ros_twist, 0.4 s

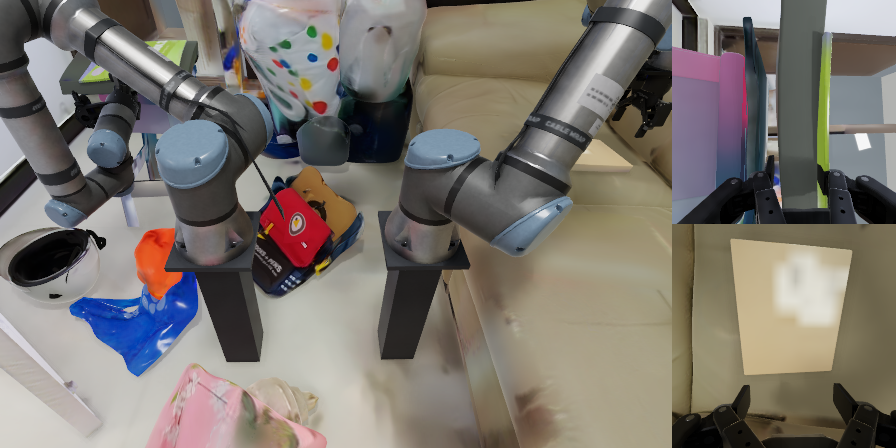R 348 -821 82, 0 0 -100, 100 10 0, 88. L 509 525 134, 98 13 12, -12 0 99, 47. Camera -554 -7 589, 73 -3 -69, -3 -100 2

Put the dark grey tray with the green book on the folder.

right_twist: {linear: {x: 0.001, y: 0.000, z: 0.001}, angular: {x: 0.00, y: 0.00, z: 0.00}}
right_gripper: {position: 0.088}
left_twist: {linear: {x: 0.001, y: -0.001, z: -0.002}, angular: {x: 0.00, y: 0.00, z: 0.00}}
left_gripper: {position: 0.006}
